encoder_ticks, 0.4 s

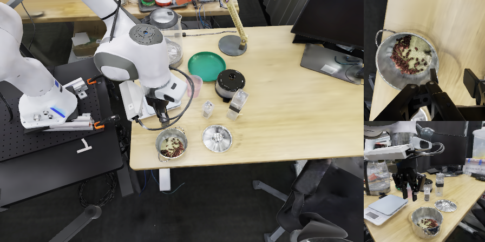R joints -9 5 -23 -147 -4 153 -29, 379 -261 121, -2 -9 -100, 2 100 -9, 42. Camera 332 -597 760, 15 42 -89, 94 -34 0
1945,2102,1782,379,2001,3788,1721,42

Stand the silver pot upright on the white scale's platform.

1930,2149,1786,411,2043,3807,1680,42
